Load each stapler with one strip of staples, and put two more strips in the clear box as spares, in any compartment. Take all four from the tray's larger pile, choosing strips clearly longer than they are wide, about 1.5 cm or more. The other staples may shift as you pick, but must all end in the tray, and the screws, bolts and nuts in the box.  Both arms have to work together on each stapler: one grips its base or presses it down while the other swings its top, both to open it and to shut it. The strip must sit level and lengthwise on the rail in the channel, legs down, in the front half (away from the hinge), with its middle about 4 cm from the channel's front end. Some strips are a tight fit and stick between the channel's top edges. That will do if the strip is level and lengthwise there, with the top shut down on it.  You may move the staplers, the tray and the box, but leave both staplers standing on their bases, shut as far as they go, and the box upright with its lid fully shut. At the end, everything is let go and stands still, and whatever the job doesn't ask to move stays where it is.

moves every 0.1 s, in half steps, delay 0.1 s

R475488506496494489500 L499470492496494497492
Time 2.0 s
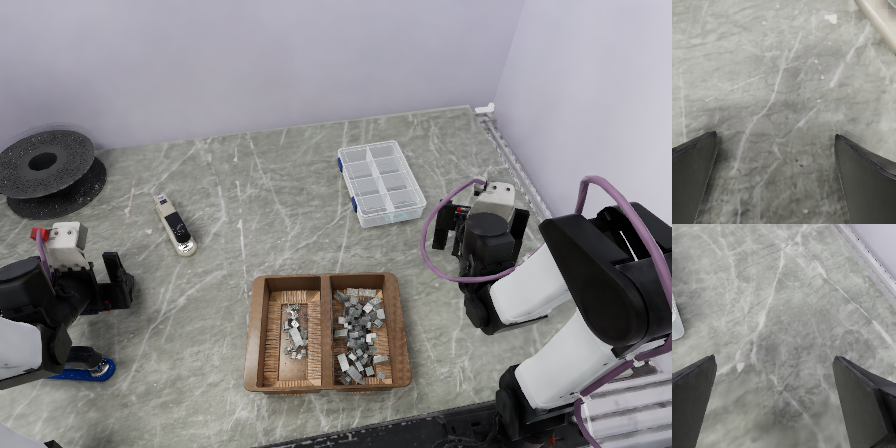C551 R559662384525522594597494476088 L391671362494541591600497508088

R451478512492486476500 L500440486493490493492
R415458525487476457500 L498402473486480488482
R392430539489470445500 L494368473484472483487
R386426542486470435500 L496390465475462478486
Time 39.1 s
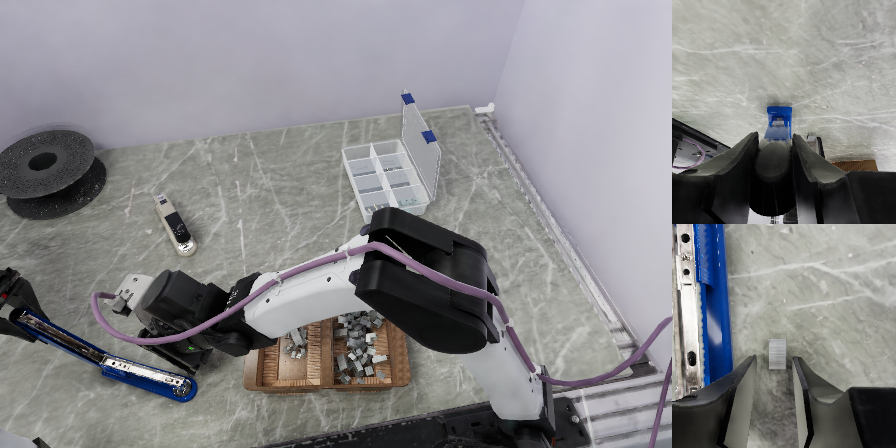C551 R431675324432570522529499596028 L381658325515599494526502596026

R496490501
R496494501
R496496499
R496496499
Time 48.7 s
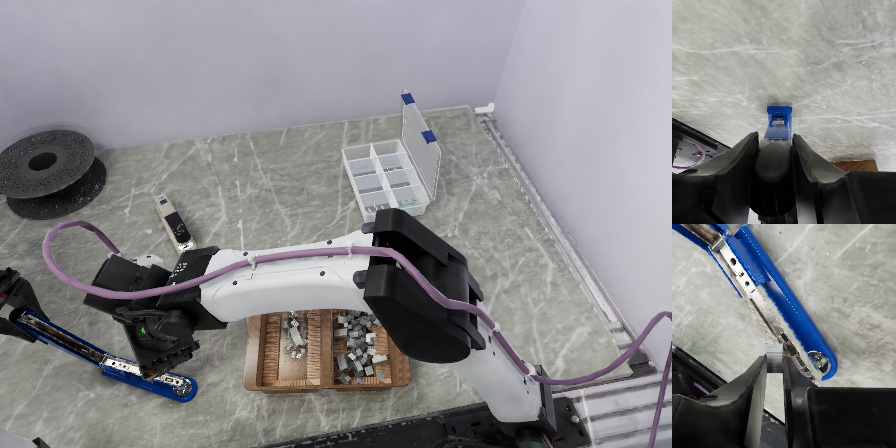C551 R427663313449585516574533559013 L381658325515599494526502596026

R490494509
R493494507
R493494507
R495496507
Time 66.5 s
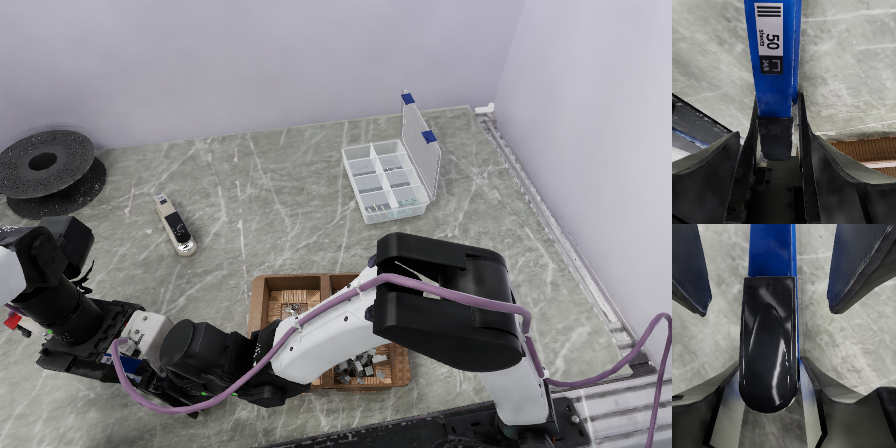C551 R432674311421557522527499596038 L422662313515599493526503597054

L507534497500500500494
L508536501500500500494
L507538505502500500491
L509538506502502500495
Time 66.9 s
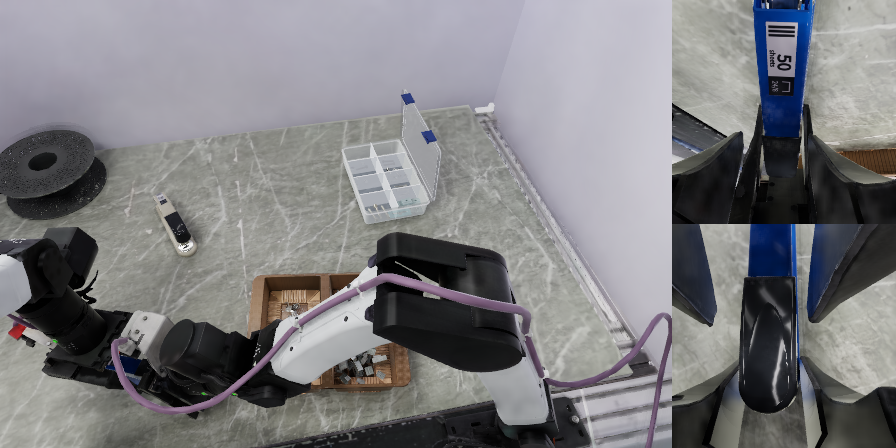C551 R432674311421557522527499596038 L423666312515599493524504597049

L507530505
L507518505
L505508507500502500494
L503506505498502500494
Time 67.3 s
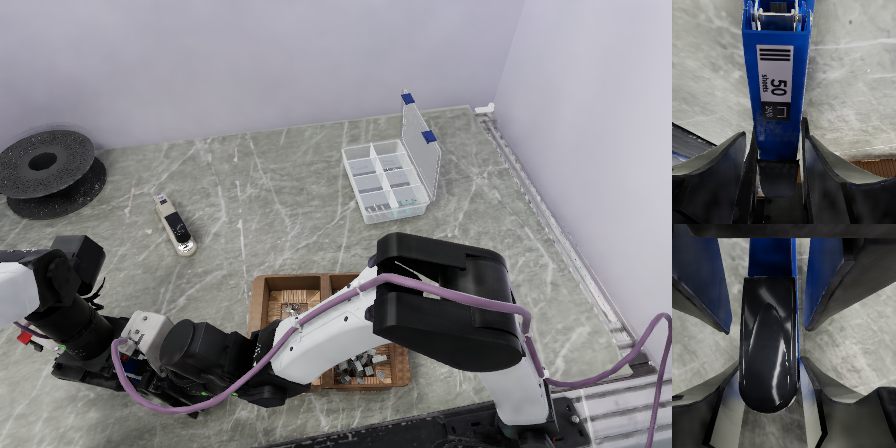C551 R432674311421557522527499596038 L423670312515599494524502597044

L502506500496502499494
L502506498
L502502500
hold
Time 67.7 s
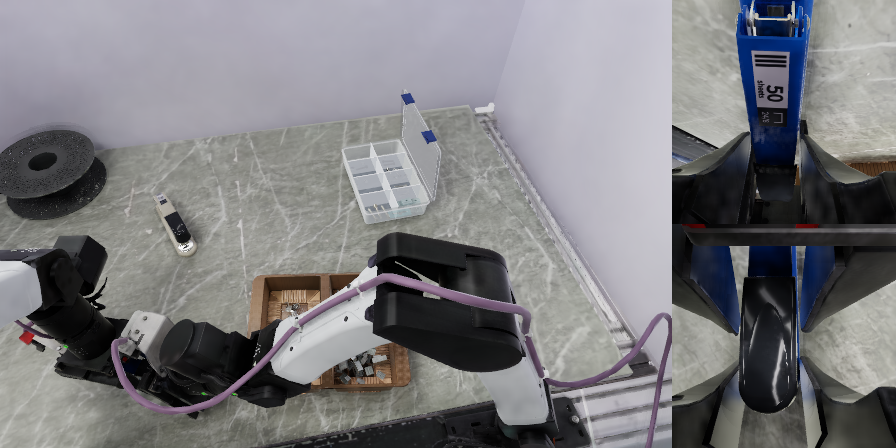C551 R432674311421557522527499596038 L423671312515599493524504597038

hold
hold
L500498502502502500494
L502498502502502500494
L500498502502502500488
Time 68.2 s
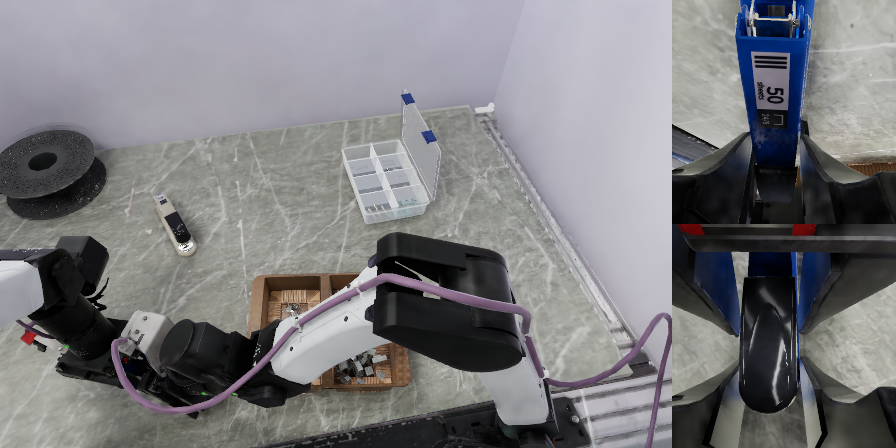C551 R432674311421557522527499596038 L424671312515599492525504597035

L500498502502500500488
L500498502502500500488
L498498500500500500488
L498498500500500500494
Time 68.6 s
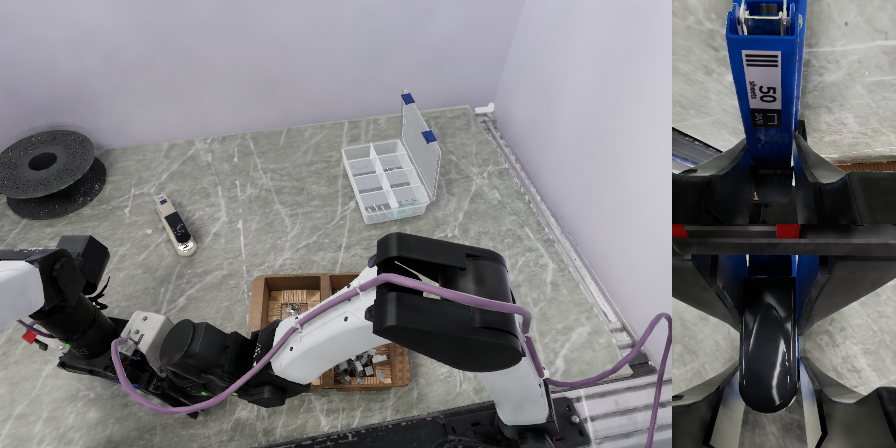C551 R432674311421557522527499596038 L424671313515599493525503597026

L498498500500500500494
L498498502500500500494
L498498502500500500504
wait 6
L489468504500502500506
L477440506
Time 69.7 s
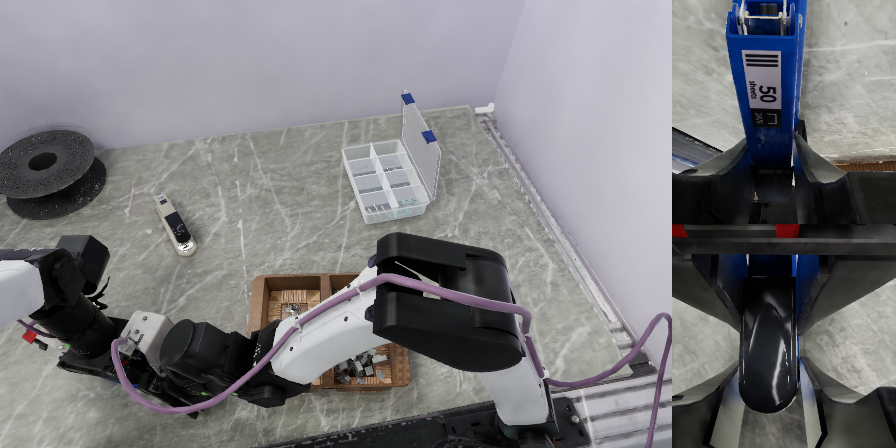C551 R432674311421557522527499596038 L424671313515599493525503597026

L460418510
L450414510
R502504498 L437420512
R503504496 L429430513
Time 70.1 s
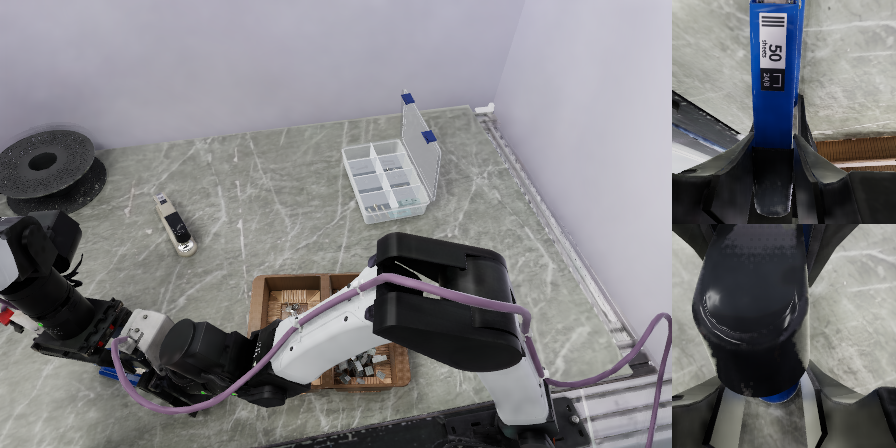C551 R432674312421557524528498596038 L418659315516598492525504597027

R503504496 L419446515
R503504496 L412460518
R503504496 L408480519
R503504496 L405492521
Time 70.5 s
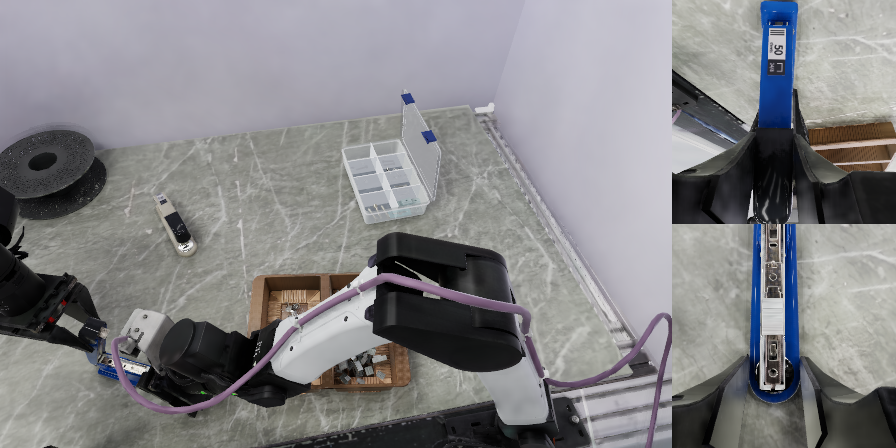C551 R432674312421556524528499596038 L406650318517598493524503597027

R502504498 L403512523501504504500
L401524524501506504500
L409544522503506507500
L413558522503506509500
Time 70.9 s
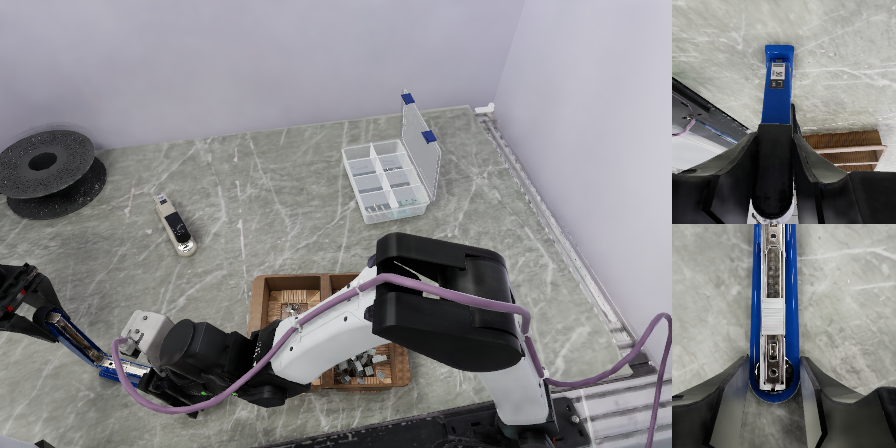C551 R432674311421557523527499596038 L393650321520598492524504597027

L438550518504506511500
L459538514504504511500
L476528508502504511500
L485520506501502508500
